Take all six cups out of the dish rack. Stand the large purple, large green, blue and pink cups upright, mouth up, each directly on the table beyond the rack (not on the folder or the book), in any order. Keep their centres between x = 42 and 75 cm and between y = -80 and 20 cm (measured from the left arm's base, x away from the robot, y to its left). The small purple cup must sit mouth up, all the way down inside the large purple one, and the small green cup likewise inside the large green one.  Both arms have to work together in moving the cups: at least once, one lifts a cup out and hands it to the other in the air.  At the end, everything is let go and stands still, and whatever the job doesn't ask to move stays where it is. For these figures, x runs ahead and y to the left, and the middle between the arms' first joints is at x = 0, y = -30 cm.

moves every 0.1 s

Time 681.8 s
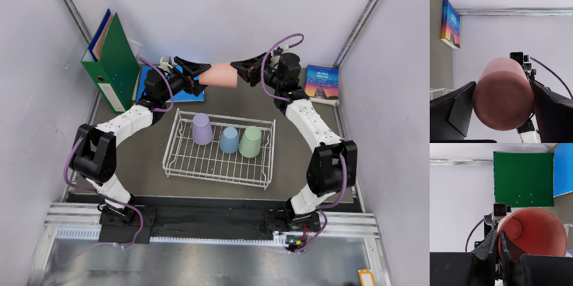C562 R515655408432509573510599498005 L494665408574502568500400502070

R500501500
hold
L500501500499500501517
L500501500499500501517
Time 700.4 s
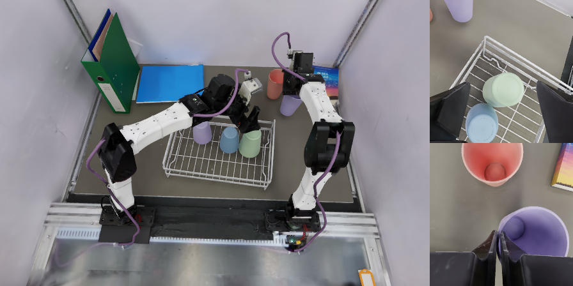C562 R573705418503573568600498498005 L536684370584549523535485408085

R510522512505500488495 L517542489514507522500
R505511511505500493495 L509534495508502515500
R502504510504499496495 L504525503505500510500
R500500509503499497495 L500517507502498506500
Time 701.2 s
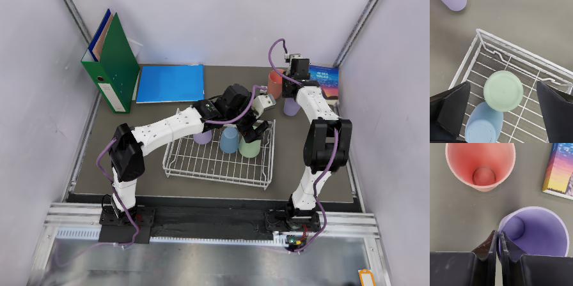C562 R575709420508570571599490498005 L539692367578558524531499405085

R499501502 L500511502
L500506501
hold
hold
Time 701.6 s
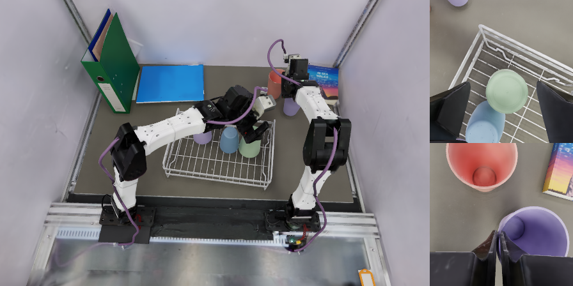C562 R575709421508570571599489499005 L539694368576560526532500405085

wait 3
R500504501500501501495 L501510497
R500509501500502502495 L502518496
R500509501 L502519496
R500513500500502503495 L503519497
R500515498499503503495 L505514499
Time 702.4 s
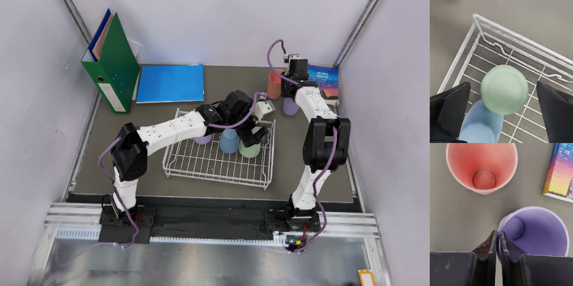C562 R575710422509569572599489499005 L538700367575562525532499405085

R500515497499503503495 L505513500
R500514498499503503495 L504513500
R501512498499503503495 L505510500
R501511498499503504495 L505511500
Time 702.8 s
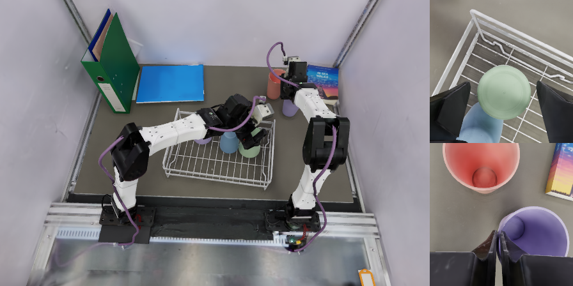C562 R575712422509569572599490498005 L538703367575561525532500405085

R501510497499503503495 L504510500
R501511497499503503495 L504511500
R501511497499503503495 L503513500
R501511497499503503495 L503512500
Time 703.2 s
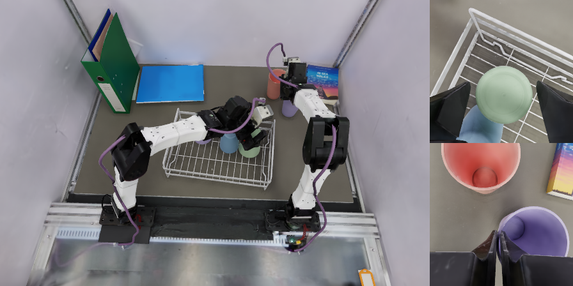C562 R575713422509569572600491497005 L538705367576560525532500405085

R501509497499503503495 L503510499
R501508497498503503495 L503507500
R501508497498503503495 L503505500
R501507497498502503495 L502505499
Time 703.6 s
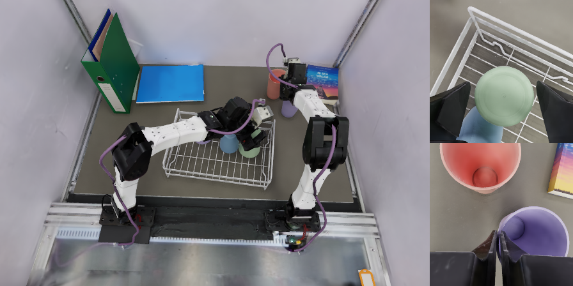C562 R575714422509569572600492496005 L539706367576560526532500405085

R501506497498502502495 L502505499
R502504497 L501505499
R501504497 L502503499
R501504497
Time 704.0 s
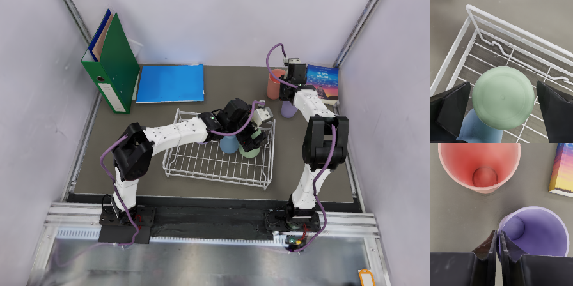C562 R575715422509569572600492495005 L539707367576560525532500405085

R500504497
R500504497
R499504497
R499504497
R498504497
R499504497
R499504497
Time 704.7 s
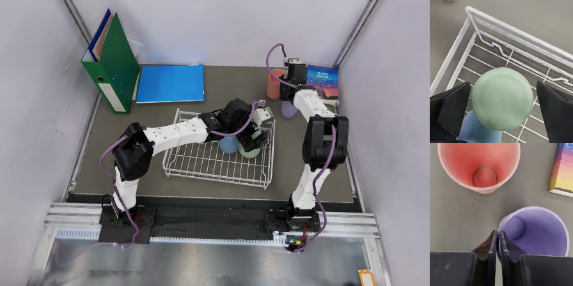C562 R575715422509569572600492495005 L539707366576559525532500405085

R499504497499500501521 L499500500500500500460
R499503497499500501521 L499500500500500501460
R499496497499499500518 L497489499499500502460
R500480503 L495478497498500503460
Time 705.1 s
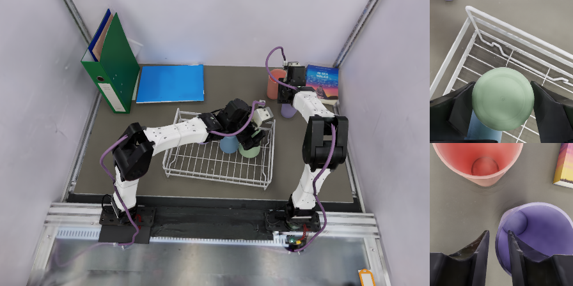C562 R574718419508572569600494494025 L539707366576560525532499405069

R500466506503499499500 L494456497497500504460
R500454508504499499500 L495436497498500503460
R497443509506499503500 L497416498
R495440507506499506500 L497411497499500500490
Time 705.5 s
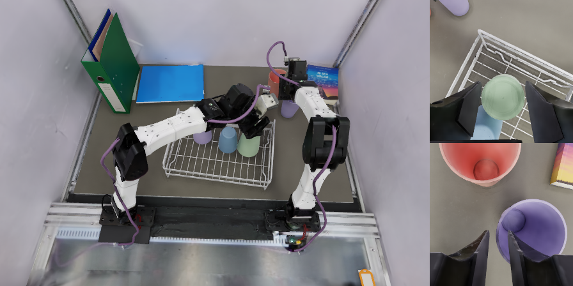C562 R574712420507573568600495495025 L541686368577558526532500405043

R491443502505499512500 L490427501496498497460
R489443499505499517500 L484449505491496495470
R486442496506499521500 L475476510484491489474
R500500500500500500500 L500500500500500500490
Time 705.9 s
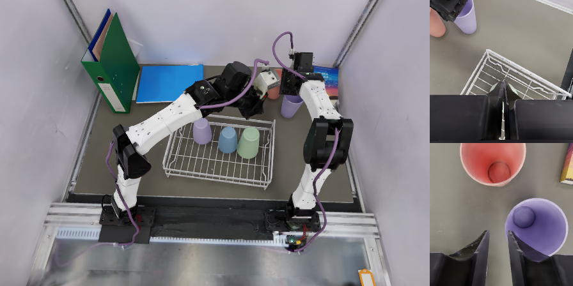C562 R572705419498575566599509493025 L539671370579554528537493407000

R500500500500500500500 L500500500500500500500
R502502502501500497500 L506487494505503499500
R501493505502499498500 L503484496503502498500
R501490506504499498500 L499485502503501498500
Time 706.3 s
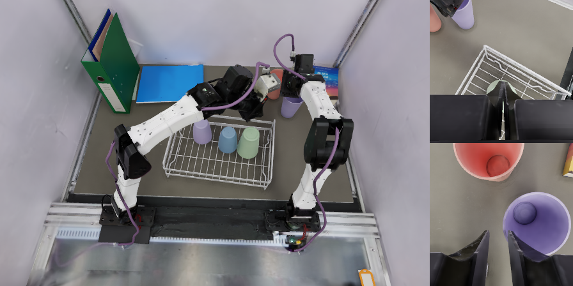C562 R572708418498577564599510492025 L540673368579555527536493407000

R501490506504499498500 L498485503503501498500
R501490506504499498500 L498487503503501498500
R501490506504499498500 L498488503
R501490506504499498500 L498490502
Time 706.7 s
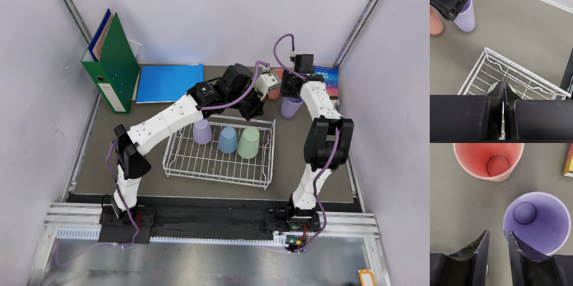C562 R572708418498577564599510492025 L540671369580554527536494407000

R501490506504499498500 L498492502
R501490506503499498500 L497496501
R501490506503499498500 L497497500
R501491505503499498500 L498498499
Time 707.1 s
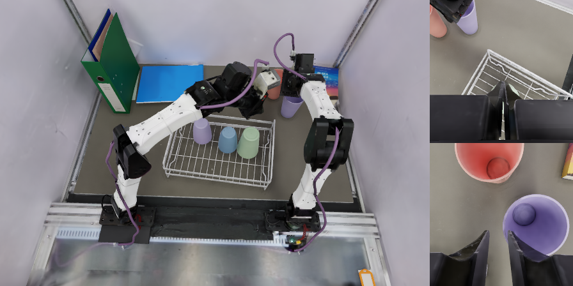C562 R572707419498576565599509493025 L540670370580553528536496407000

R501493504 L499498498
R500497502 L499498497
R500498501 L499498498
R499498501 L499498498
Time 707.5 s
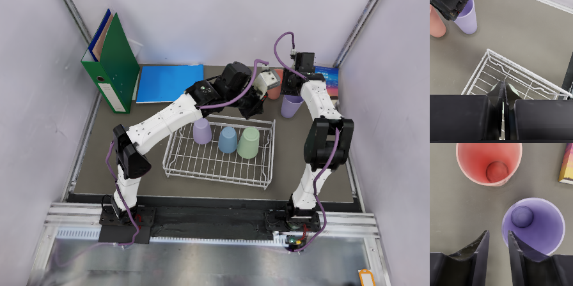C562 R573706419499575566599508493025 L540670370580553528535495407000

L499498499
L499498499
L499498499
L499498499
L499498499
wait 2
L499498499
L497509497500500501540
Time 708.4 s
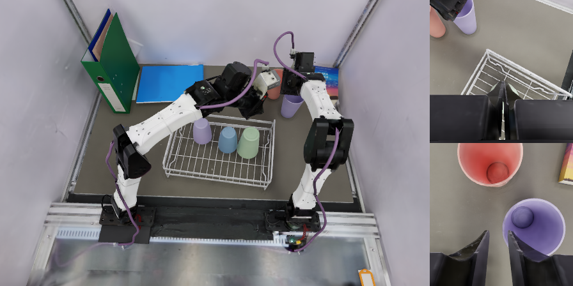C562 R572706419499575566599508493025 L540670369580553527535495406000

L495521494501501502540
L494538493502502504540
L498547495504504504540
L502543499506504502540
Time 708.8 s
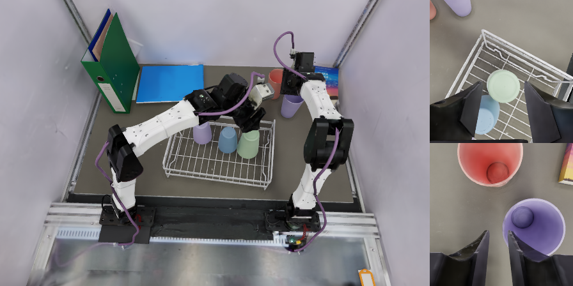C562 R572706419499575566599508493025 L535683366576560525534496406065

L505537502507504501532
L507518504507503498509
L509501504507502496500
L509491504506501495500
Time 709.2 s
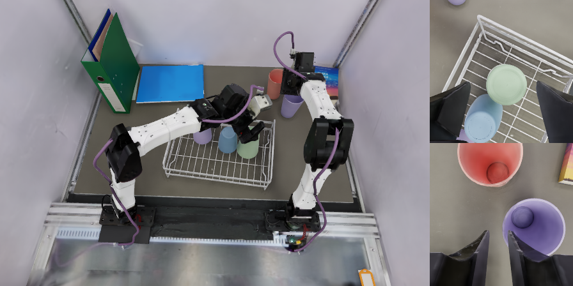C562 R572706419499575566599508493025 L535692366575561524532498405085

L508491503505501496500
L506495501504501497500
L505498501503501498500
L504500500
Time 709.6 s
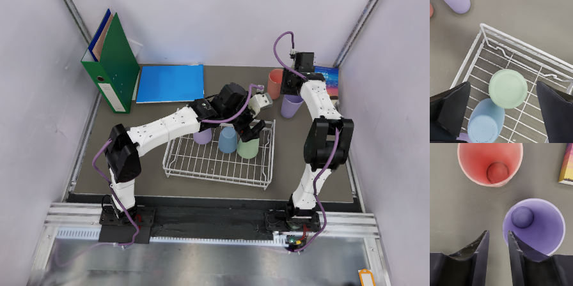C562 R572706419499575566599508493025 L536690367577558525531500405085

L503500500
L502500499
hold
hold
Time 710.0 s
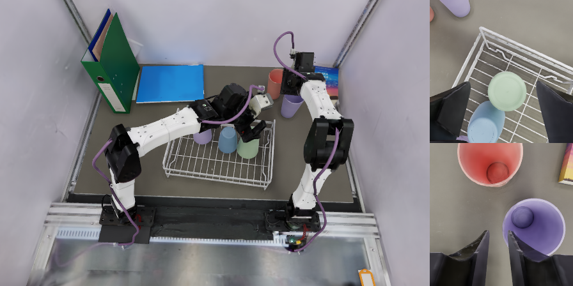C562 R572706419499575566600508493025 L537690367578557525530501405085

hold
L499502501
hold
L499502501
L499502501
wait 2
L501516499498498502500
L502527498498498503500
L503533497497498503500
L505532498497498502500
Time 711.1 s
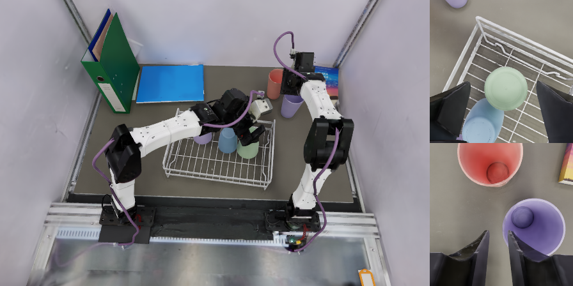C562 R572706419499575566600508493025 L536695366576560526531501405085

L506527501
L506525502
L506525502
L506521501
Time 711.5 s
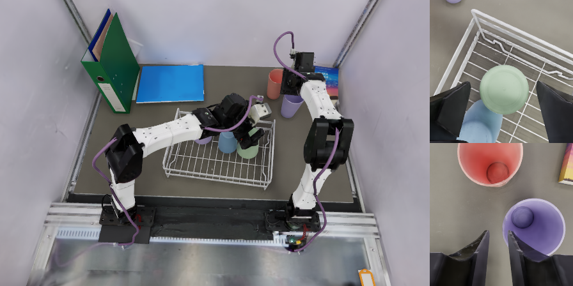C562 R572706419499575566600508493025 L536700365576560525531501405085

L506520502
L506521501
L506523501497499501500
L505524500497499501500
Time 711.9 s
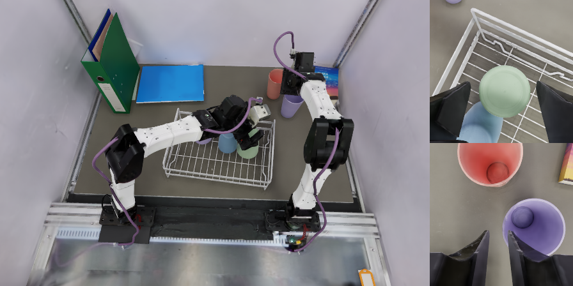C562 R572706419499575566600508493025 L536702366577559526531501405085

L505524501497499501500
L505523500497499502500
L505520500497499502500
L505517500497499502500
